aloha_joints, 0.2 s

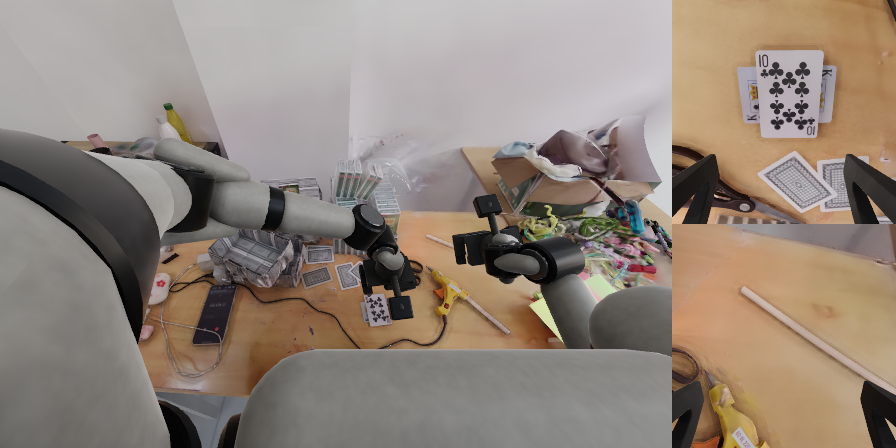R joints 25 36 14 -149 36 69 19, 459 -274 181, 73 -12 -67, 3 -98 21, 89. L joints -62 19 -92 -94 -35 -6 -61, 373 -51 101, 0 -2 -100, -12 99 -2, 71. Torso joints 682. Base. Camera 65 60 658, 69 1 -72, 0 -100 -1
[-1.085, 0.329, -1.602, -1.643, -0.603, -0.103, -1.071, 0.79, 0.431, 0.629, 0.246, -2.606, 0.636, 1.197, 0.336, 0.99, 0.682, 0.000, 0.000, 0.000]

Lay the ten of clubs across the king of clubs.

[-1.085, 0.331, -1.602, -1.644, -0.599, -0.100, -1.075, 0.80, 0.431, 0.629, 0.246, -2.606, 0.636, 1.197, 0.336, 0.99, 0.682, 0.000, 0.000, 0.000]
